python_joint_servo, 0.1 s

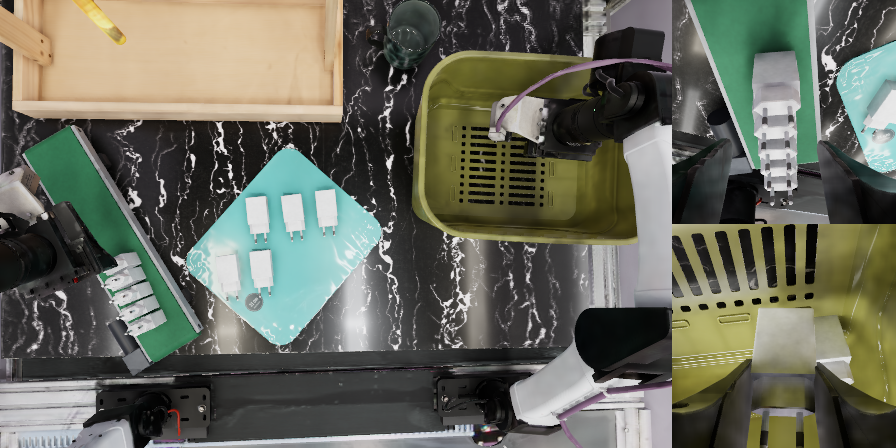R joints -7 130 118 -73 2 -91, 459 -403 105, 10 -5 -99, 99 -10 11, 36. L joints 9 91 78 -71 1 -13, 267 341 156, 12 1 -99, 38 -93 4, 56. Camera 313 0 741, 1 -4 -100, -2 -100 4
right.servo_j([-0.116, 2.274, 2.066, -1.267, 0.042, -1.590])
right.gripper.move(0.036)
left.servo_j([0.164, 1.580, 1.357, -1.233, 0.015, -0.231])
left.gripper.move(0.056)

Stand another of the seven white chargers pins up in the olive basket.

right.servo_j([-0.135, 2.355, 2.146, -1.247, 0.093, -1.642])
right.gripper.move(0.025)
